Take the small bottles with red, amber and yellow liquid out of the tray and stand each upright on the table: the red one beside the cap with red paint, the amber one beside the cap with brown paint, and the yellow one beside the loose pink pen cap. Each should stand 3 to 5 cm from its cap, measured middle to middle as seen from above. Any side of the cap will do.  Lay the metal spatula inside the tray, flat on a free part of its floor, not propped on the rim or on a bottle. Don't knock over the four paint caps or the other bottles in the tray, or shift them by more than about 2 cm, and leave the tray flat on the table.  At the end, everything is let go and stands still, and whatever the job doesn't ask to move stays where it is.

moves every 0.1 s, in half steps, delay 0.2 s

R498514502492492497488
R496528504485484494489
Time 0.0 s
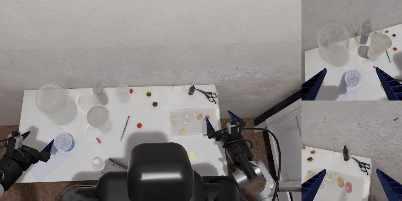C571 R571775328471527592595499531104e606726204 L390746299528556578595498468104e395707184

R495540506479478490476
R495548506475474489482
R495548507475472487473
R495548507476474485481
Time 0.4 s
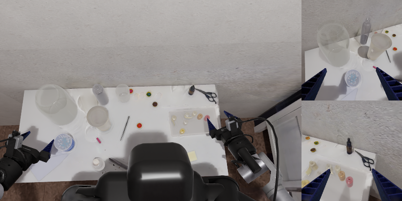C571 R570782328462539584591499542081e614716215 L390746299528556578595498468104e395707184

R493546507478474485475
R495540507481476486484
R501530506487484488491
R500522504489486491500
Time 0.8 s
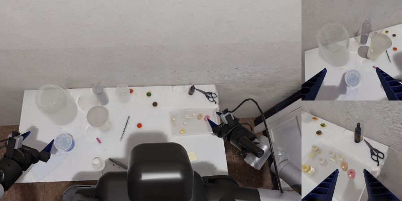C571 R568791330452556567581500559049e620702238 L389746299528556578595498468104e395707184

R498520504491486491500
R499518506493488491500
R499514506493490493500
R500508504496494496500
